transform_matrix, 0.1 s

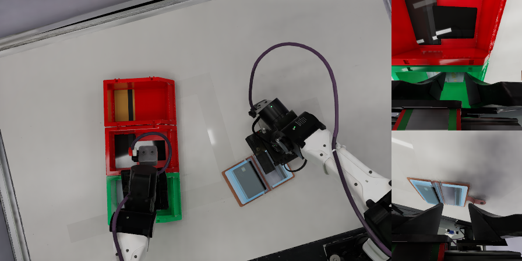R 279 -148 40, -6 15 -99, 23 -96 -16, 68. L 289 191 37, 37 -9 -93, -22 -97 1, 53. Camera 294 66 1162, 10 -3 -99, -27 -96 0
right matrix: 0.972 0.228 -0.059 0.279 0.235 -0.961 0.147 -0.148 -0.023 -0.157 -0.987 0.040; gripper: 0.068
left matrix: 0.903 -0.222 0.367 0.289 -0.204 -0.975 -0.089 0.191 0.378 0.006 -0.926 0.037; gripper: 0.053

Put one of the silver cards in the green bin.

left gripper: 0.051
